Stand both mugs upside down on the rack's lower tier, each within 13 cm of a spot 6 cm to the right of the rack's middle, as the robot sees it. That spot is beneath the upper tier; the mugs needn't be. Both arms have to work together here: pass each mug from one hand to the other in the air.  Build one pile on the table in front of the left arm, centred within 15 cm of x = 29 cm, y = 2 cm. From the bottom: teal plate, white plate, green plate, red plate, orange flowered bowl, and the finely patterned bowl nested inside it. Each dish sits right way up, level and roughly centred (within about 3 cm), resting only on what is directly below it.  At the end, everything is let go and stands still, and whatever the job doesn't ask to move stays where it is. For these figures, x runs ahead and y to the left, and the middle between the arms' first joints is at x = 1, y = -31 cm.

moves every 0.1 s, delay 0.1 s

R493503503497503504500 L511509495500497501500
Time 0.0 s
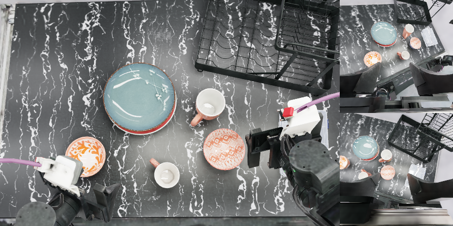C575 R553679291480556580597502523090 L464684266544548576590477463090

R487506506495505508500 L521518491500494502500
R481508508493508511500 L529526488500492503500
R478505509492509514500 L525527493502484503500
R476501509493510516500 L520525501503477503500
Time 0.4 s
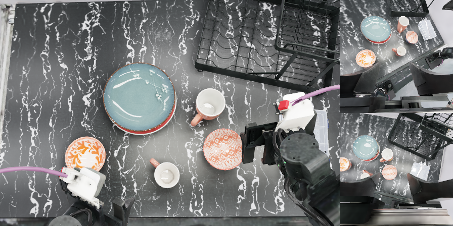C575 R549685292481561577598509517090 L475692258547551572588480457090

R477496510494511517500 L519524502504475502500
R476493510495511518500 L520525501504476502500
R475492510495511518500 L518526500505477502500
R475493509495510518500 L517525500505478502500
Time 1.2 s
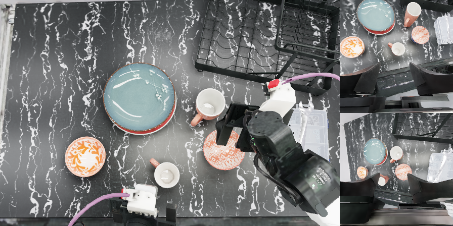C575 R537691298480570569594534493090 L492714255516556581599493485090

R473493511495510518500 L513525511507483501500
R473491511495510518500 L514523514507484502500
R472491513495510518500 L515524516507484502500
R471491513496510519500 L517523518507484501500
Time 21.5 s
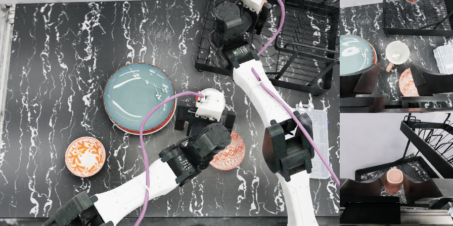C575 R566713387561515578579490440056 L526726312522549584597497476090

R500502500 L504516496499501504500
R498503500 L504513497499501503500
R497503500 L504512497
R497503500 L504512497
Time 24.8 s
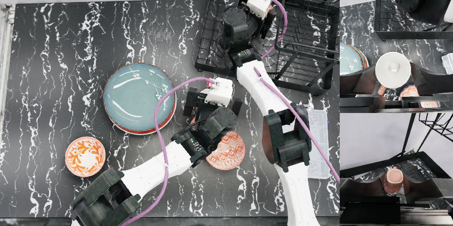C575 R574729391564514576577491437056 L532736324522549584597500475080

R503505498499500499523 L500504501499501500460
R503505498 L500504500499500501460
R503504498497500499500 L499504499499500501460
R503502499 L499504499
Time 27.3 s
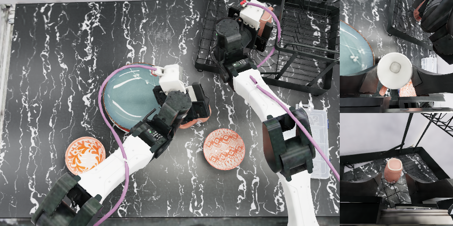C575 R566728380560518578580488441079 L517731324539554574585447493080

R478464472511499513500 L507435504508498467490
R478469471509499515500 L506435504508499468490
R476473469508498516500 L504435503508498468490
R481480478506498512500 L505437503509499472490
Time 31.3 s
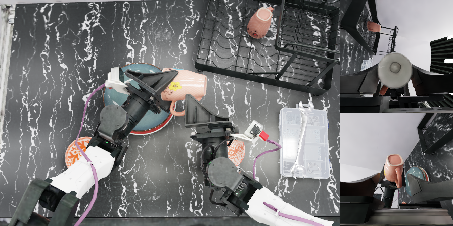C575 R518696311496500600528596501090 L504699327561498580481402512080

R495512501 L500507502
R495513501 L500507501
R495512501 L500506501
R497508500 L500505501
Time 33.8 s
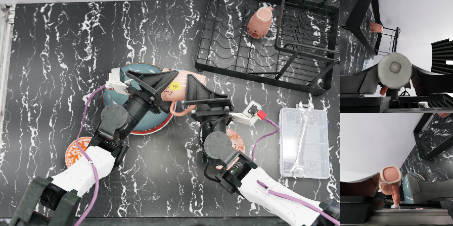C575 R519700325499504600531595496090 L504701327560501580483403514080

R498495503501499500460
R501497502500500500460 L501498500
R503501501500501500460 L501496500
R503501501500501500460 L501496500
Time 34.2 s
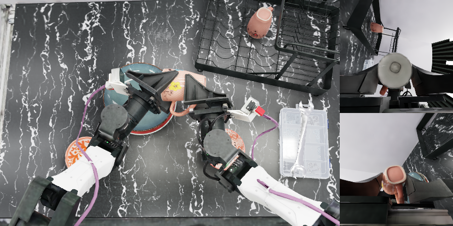C575 R517699325497504600531595497070 L504702327560501580483403514080

R503501501500501500460 L500496500
R503501501 L500496500
R503501501 L500496500
R503501501 L501496499
R502501501 L501497499
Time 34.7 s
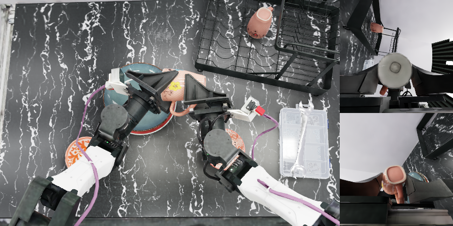C575 R517699325496504600531595497070 L504702327560501580483403514080

R502501501 L501497499
R502501500 L500496500
R502501500 L500497500501500500514
R502501500 L501497499501500500511
R502501500 L501497499501500500511
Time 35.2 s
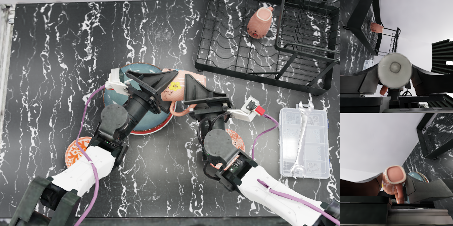C575 R518699325497504600531595497070 L504701327560500580482402513088

hold
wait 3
L491502489
L481502477
L473503465
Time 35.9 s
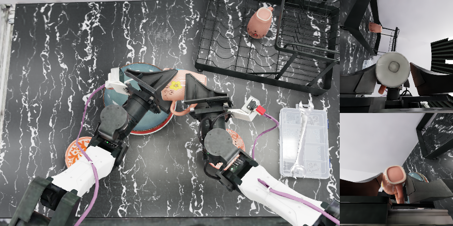C575 R518699326497504600530595497070 L503701325560500580482402513090

L477503470
R507499501499501498490 L473508475497500505500
R513497502499501497490 L470517478494500510500
R515496502499501497490 L469523479492499512500
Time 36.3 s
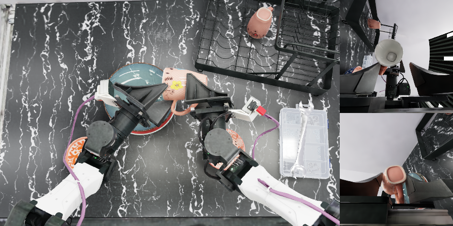C575 R520700326499506600533594495070 L496696316561497579482402510090

R515489511497502494490 L467535479487499519500
R512477519497503492490 L469551478482501525500
R506468518499502495490 L476562483479501524500
R504458525500503494490 L472569481476501527500
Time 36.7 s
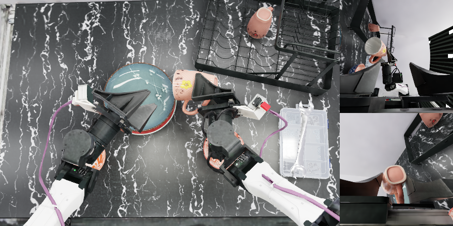C575 R527706330507515599546587483070 L485691311558501581493400506090

R503460528499504493490 L471573478474502528500
R501466522500503494490 L477569480475502524500
R500474516501502497490 L483556484480502518500
R503480517499503494490 L482553481480503519460
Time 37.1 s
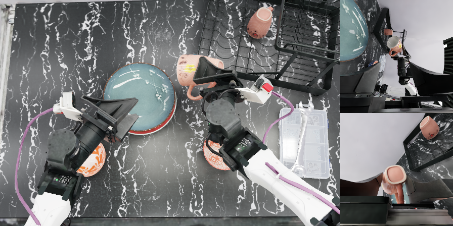C575 R529700336512517598553582479070 L477699307555520581510402517090

R506478525497505490490 L474552478479503523460
R505472526499505492490 L474544479481502521460
R510468528499507491490 L469541476482502523481
R512471526498508489490 L469547472479503524486
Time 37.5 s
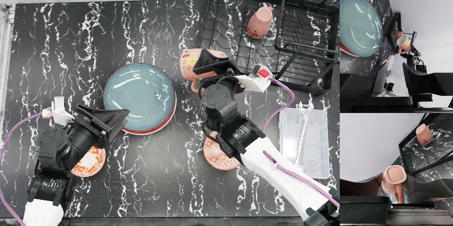C575 R532701343518523596562573471070 L470704304550534580525406524039

R508474522498507491490 L473548474479503521495
R512478523497507489490 L469548471478502522500
R516481521496508487490 L467548468478503524500
R513480518498507490490 L471543471480502521500
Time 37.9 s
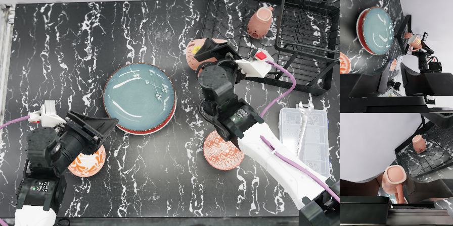C575 R536701349528526592569561462070 L462710300543549576542415532034

R515480519498508489490 L466542470480501523500
R517482518497509487490 L464544467479501524500
R514480515499507490490 L468540470480501521500
R517483516498508488490 L464540468479501522500
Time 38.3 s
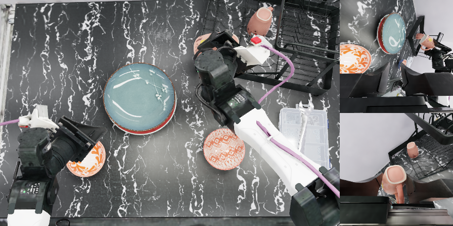C575 R540702355537528588574548453070 L453715295532562572556427538034

R521486514497509487490 L463540465478501524500
R517483513499508489490 L468537467480501520500
R519486512499509488490 L465537465479501522500
R522490510498510486490 L462537462478501523500
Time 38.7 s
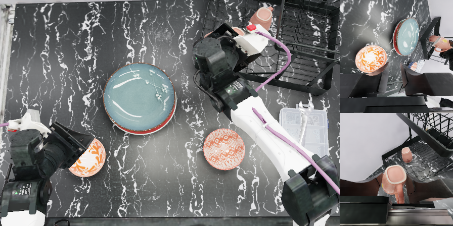C575 R545705358546529584577534446070 L444719291520572567568441544034

R517486509499509488490 L467533466480501520500
R520489510499509487490 L464533464479501521500
R522491508498510486490 L464533463479501522500
R520487507499509488490 L468531464480501520500
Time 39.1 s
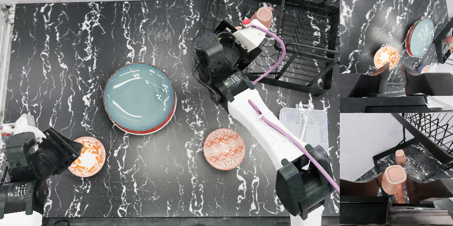C575 R551710361555528579578518440070 L435724287506579561577457548034

R521488508500510487490 L477526469482501514500
R521488507499509487490 L487524472483501508500
R520487507500509488490 L493523475484500505500
R514482507503507492490 L496522476485500503500
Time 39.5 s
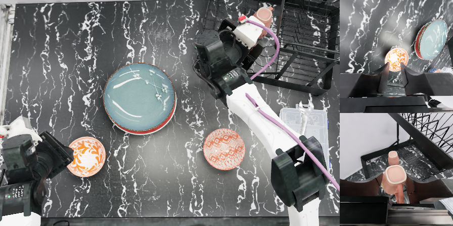C575 R557715362563525573576501435070 L430725285498581559581467549034

R511479507504507494490 L497522477485500502500
R508477506506506495490 L497522477485500501500
R508477507506506495490 L499521479486500501500
R508480506505506495490 L500517482488500500500
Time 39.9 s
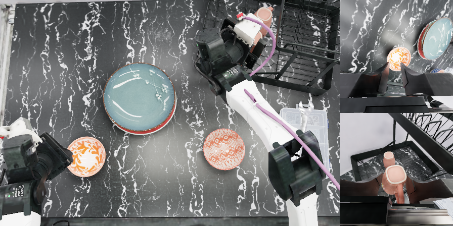C575 R560716363567522571574493433070 L429728282496584554581471551034

R509482506505507495490 L500512486492500500500
R509483506504507495490 L501508490495500500500
R508481506505506496490 L501505494
R506478505506505497490 L501502498
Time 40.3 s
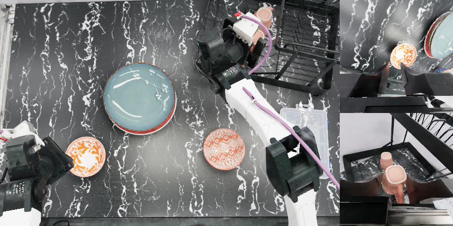C575 R562719364570520568571486431070 L429731279496588548581476553034

R504475504507504499490
R502474503508504500490 L501499502
R501477502507504501490 L501499502
R500477502507503501490 L500499502
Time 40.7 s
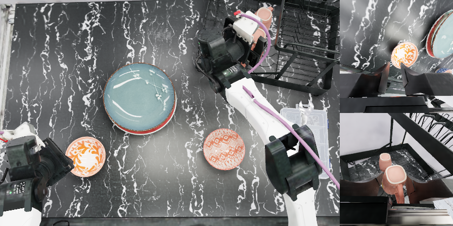C575 R563718364571519567570485430070 L429731278495588547581476553034

R500478502507503501490 L500499502
R500480502506503501490 L500498502
R499483502505502502490 L500498502
R499488501504501501490 L500498503
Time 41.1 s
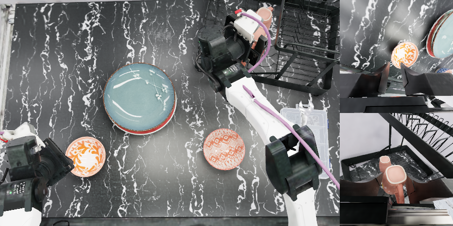C575 R564713365573516566568489428070 L429731278495588547581476553034

R499495499 L500498502
L500498502
R499502498 L500499502
R499503498 L500499502
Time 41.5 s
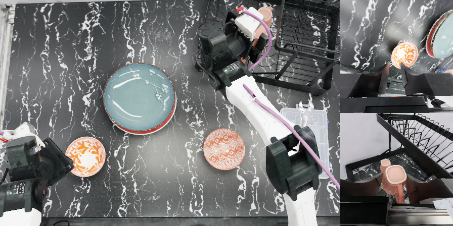C575 R564712365574514566567491427070 L429731278495588548581476553034

R499503498
R499503498
R499502498
hold
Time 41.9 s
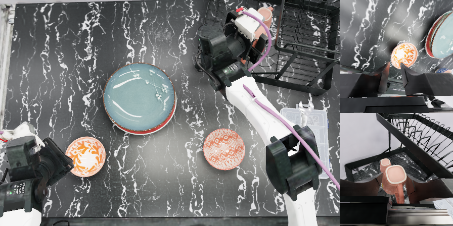C575 R564713365574515566567490427070 L429731279495588548581476553034

R499498500
R499497500
R499497500
R499497500
R499497500
R499497500
R499497500
R499497501
R500497501
R509507504 L499515502
R518518508 L497530504
R517517508 L498529503
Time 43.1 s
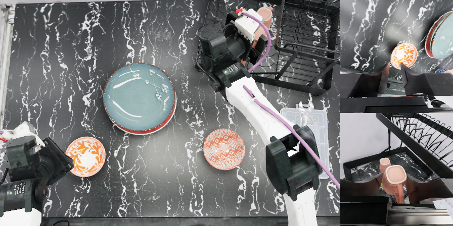C575 R564714365573515566568489427070 L429732279495587548581475553034

R523522511 L498531503
R526524513 L497526506503501500500
R519529511 L497520507504501501500
R514533509 L498513504
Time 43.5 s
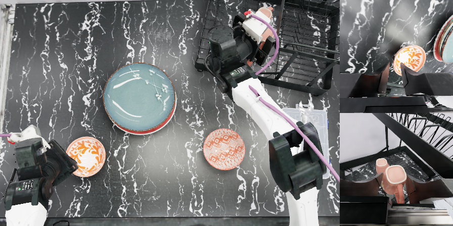C575 R570719366573514566568490427070 L428744278495589546581477554034

R509534508 L499501506503501501500
R509537508 L499498505503501501500
R509537507497501499490 L500499502
R509537505495501499490
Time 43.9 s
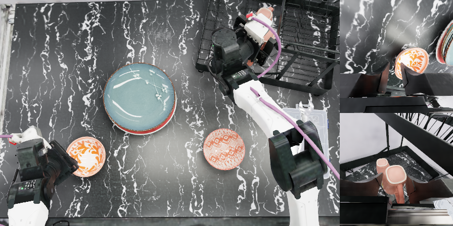C575 R570720368572513568569494428070 L428744279495588548581476554034

R509535504495501499490 L500500500500501500466
R507532503495500499490 L500500500500501500466
R505531503495500499490 L500500499500501500478
R504531503495500499490 L500501498500501500495
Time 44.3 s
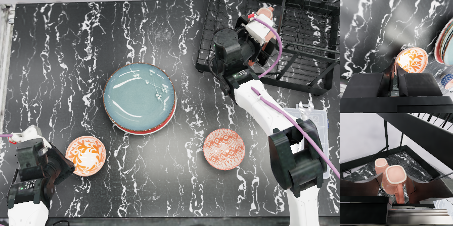C575 R572721368573513567568493427070 L429744280496587549581474553005

R504528503496500499490 L500501498499501500495
R503521503497500499490 L500501498
R501509502499500500522 L499501498
R500504501499500500522 L499501498
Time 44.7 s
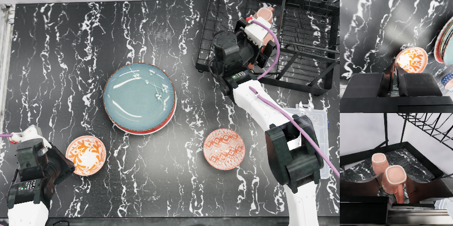C575 R573727368573515567568490427070 L429744280496587549581474553005

R500504500499500500521 L499501498
R500505500 L499501498
R499504500 L499501498
R499504500 L500501498
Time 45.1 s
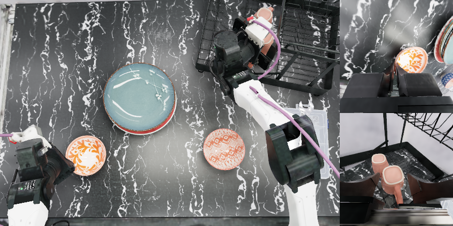C575 R573728368573515566568491427090 L429744280497587549581474552005

R499503500 L500501498
L500501498
L500501498
R492496494 L499486501
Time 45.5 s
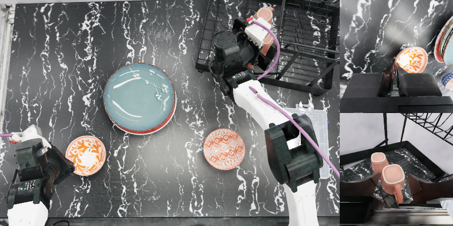C575 R573729368573515566568490427090 L429744280497587549581474552005

R485492488 L499472503
R484491487 L498468504
R481486482 L494466521502497501496
R477481478 L492469536504495500496
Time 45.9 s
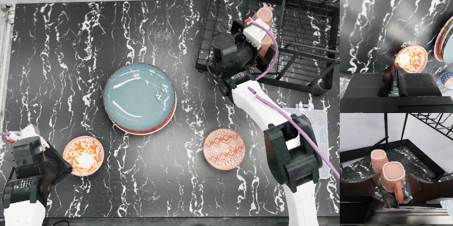C575 R570730367572517567569488428090 L428739279495589545581478554005

R479477475 L491473544504493499496
R476469472502502500500 L489473551506491499496
R475463470503502501500 L488472554508490499496
R474459469503502501500 L488472556508489499496
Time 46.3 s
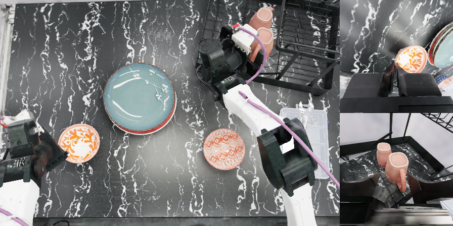C575 R562730362571518568570487430090 L425735289493591541579480557005

R474459466503501503500 L487474557508487498496
R475459463504500504500 L485476558508485498496
R478459461504500505500 L485478556508484498496
R485463455504499507500 L484481556507482498496
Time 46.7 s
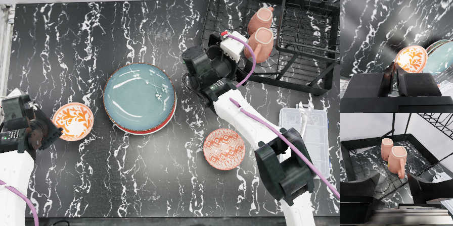C575 R553725354568522570573489432090 L420733303489591541573480565005

R491471449503498508500 L483482556507481498496
R497480444501497508500 L482483556507480499496
R499488443500495509500 L482484554508480499496
R497493444499493510500 L481484552508479499496
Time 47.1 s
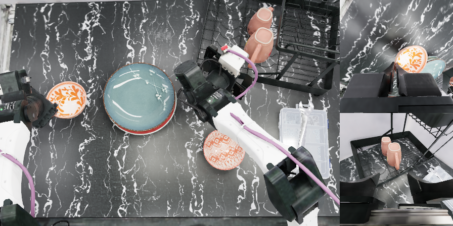C575 R550720341564526572576495435090 L415732317484591538563480575005

R495495445499493511500 L481484551507479499496
R496494460499495508500 L486484540507483499496
R495494461500495509500 L488492527507483499496
R497497458499494509500 L490501515507483499496
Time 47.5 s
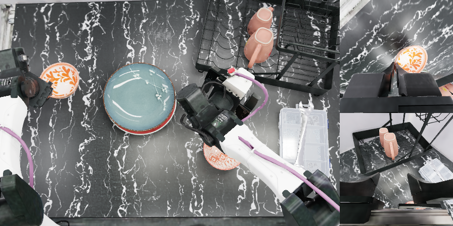C575 R547719329556533576580502440090 L411733328478591536552480583005

R498500448498493509500 L489508512506481499496
R498496459499494507500 L491507512506484499496
R498495460500494508460 L493509512506487500496
R502500458499494509460 L495506513507490500496
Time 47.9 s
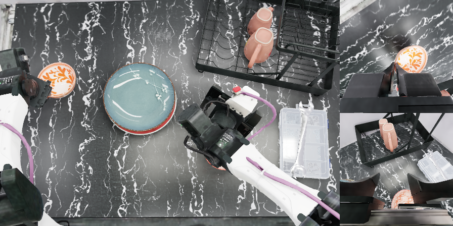C575 R546720317548539579583508445080 L409737327475592531542481589005

R505506450497493509460 L495505514509492501496
R507507448497492510482 L496506515509494501496
R510508450498492511487 L496506515508495501496
R514512452498492510495 L496504516508495501496
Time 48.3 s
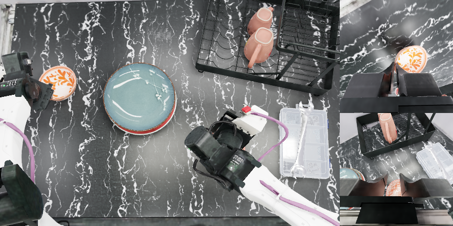C575 R547722303539545580586515450035 L409742326474592530539482590005

R517516454498492510500 L496503517509495501496
R516516457498492510500 L496505516508496501496
R516518458498492511500 L497508513507496500496
R510513471499494508500 L497507510505496500496
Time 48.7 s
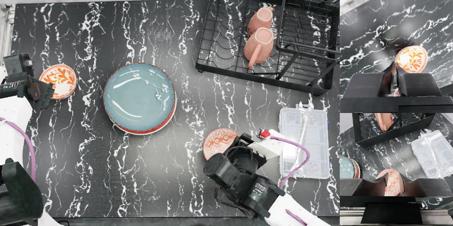C575 R553727290528551581587521456035 L408743328473590534539478589005

R505508483500496505500 L498507508504496500496
R500504493500498502500 L499506506503497500496
R500505496 L499506505502497500496
R501505496 L499505504502497499496
